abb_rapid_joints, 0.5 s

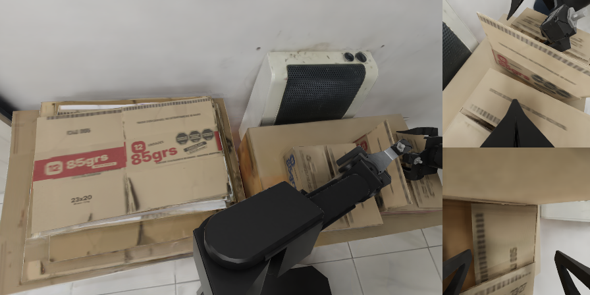R joints -35 43 46 -73 11 41 14, 527 -305 115, 56 22 -79, 82 -6 57, 98. L joints 57 -10 -91 76 62 7 -25, 472 -135 174, 35 -69 -64, -89 -46 0, 0. Camera 315 322 733, 38 -15 -92, -12 -99 11
T_ROB_R: MoveAbsJ [-35.4,43.3,45.5,-72.5,11.1,41.1,13.9], vmax, fine, tool0;
T_ROB_R: g_MoveTo 98.3;
T_ROB_L: MoveAbsJ [57.2,-10.3,-91.4,76.1,61.8,6.7,-25.4], vmax, fine, tool0;
T_ROB_L: g_MoveTo 0.0;

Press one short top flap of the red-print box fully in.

T_ROB_R: MoveAbsJ [-35.3,43.4,45.5,-72.7,11.0,41.3,14.1], vmax, fine, tool0;
T_ROB_R: g_MoveTo 99.8;
T_ROB_L: MoveAbsJ [57.3,-10.1,-91.3,76.5,61.8,6.9,-25.6], vmax, fine, tool0;
